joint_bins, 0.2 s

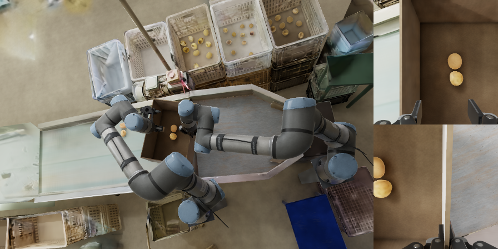R joints -26 -124 -70 -69 105 90, 389 260 193, -17 21 -96, -45 -89 -12, 5. L joints -67 -107 -78 -258 -88 229, 468 428 275, 13 2 -99, -44 -89 -8, 60. Camera -1 -4 1607, 30 18 -94, -27 -93 -27

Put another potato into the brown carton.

128 128 128 128 128 128 1 149 113 149 123 141 144 197
